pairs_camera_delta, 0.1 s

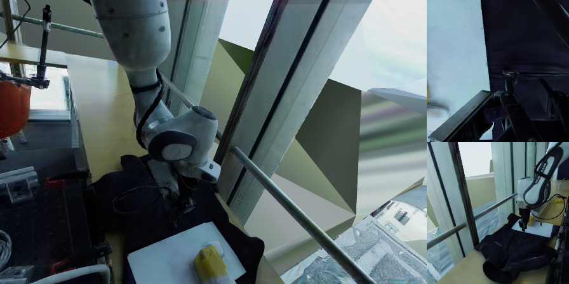R -117 214 680, -29 83 48, -52 -55 65, 34. Camera 631, 29 -83 -48

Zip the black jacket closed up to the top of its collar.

position x=-2 y=+27 z=+12 rotation rx=+0.3 ry=+0.2 rz=+0.1 grip=+1
